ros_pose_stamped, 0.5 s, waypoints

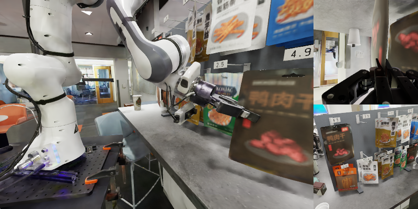R 606 -249 190, 68 -62 -39, 67 74 0, 8. Camera 316 -531 291, 13 97 -19, 99 -14 -3
pose: {position: {x: 0.6063, y: -0.2494, z: 0.1903}, orientation: {x: 0.301, y: 0.778, z: -0.198, w: 0.515}}
gripper: {position: 0.0078}

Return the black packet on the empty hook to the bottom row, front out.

pose: {position: {x: 0.6237, y: -0.2440, z: 0.1957}, orientation: {x: 0.292, y: 0.776, z: -0.197, w: 0.522}}
gripper: {position: 0.0076}
